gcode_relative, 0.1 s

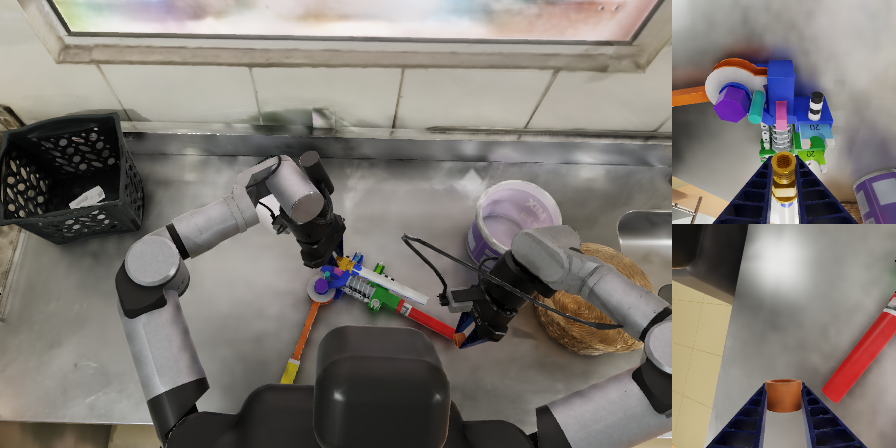R 223 -234 114, -44 42 -80, 90 20 -39, 29. L 386 23 116, -12 -28 -95, 90 -44 1, 20. Camera 7 32 1181, 40 0 -92, 3 -100 1

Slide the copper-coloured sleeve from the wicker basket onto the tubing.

T1 G91 G1 X10.8 Y8.4 Z2.9 A-0.5 B2.2 C-6.5 S0.0
T2 G91 G1 X0.0 Y0.0 Z0.0 A0.0 B0.0 C0.0 S0.0
